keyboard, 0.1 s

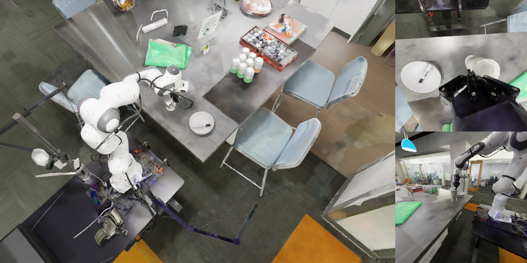R -157 1393 941, -9 99 10, -66 -13 74, 5. Camera 1578, 0 89 45, 100 0 0

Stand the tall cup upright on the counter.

> x5
